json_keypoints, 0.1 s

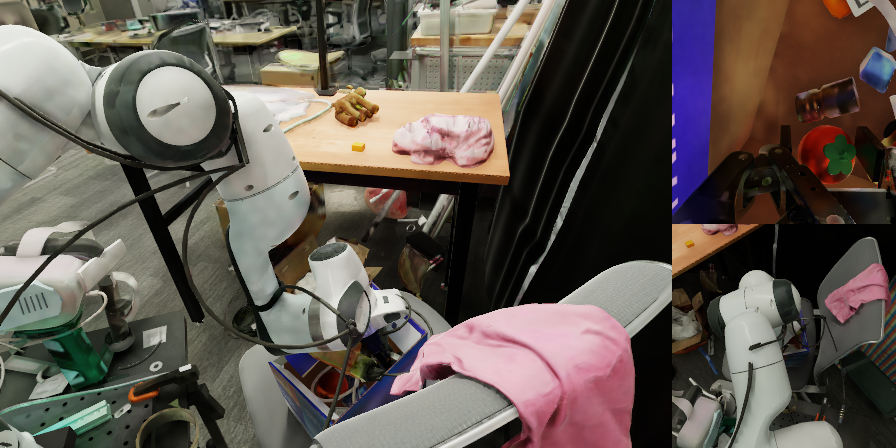R 563 155 -316, 26 -16 -95, -53 80 -28, 50. Camera 370 -303 424, 19 80 -57, 96 -28 -7
{"arm": {"points": [531.5, 173.9, -201.8, 581.5, 126.6, -306.2, 544.3, 183.1, -325.9]}}

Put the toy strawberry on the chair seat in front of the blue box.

{"arm": {"points": [529.4, 175.9, -204.4, 579.4, 129.7, -309.4, 542.3, 186.9, -328.4]}}
